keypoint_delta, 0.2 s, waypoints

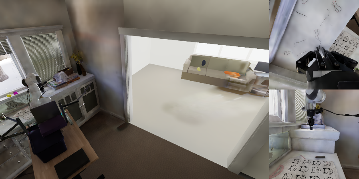R -1683 1244 1956, 2 100 -1, -4 -1 -100, 20. Camera 1477, 0 52 85, 100 0 0

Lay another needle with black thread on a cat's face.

R502512499496498504496500504
